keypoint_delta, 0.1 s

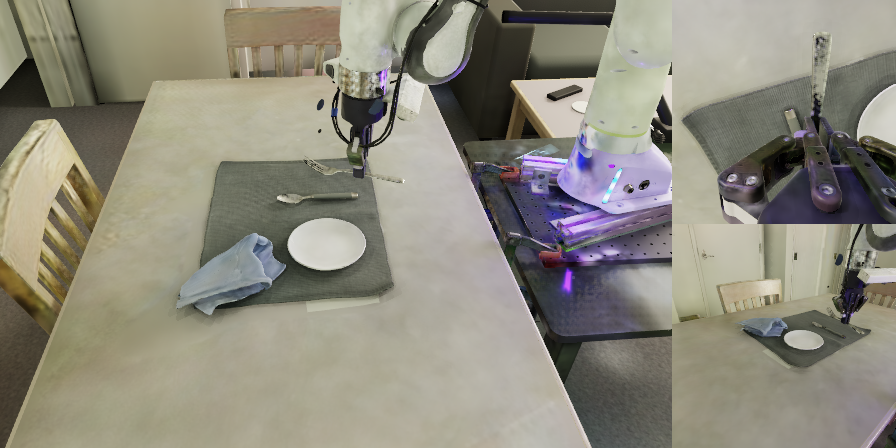R 46 604 901, -1 100 0, -24 0 -97, 10. Camera 689, 0 63 77, 100 0 0

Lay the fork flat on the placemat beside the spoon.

R448518551494500491511500509
